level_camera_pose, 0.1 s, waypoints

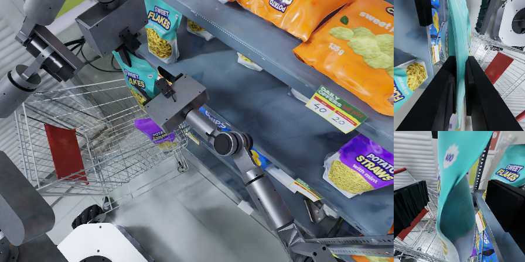R -127 574 408, -63 25 73, 74 -7 67, 72. L -177 516 438, -1 100 0, -65 0 -76, 8. Camera 809, 0 91 41, 100 0 0
R468644352437525573574493567072 L456629359499600500435500424008

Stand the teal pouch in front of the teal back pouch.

R468643353436526572573493568072 L456629359499600500436499423000
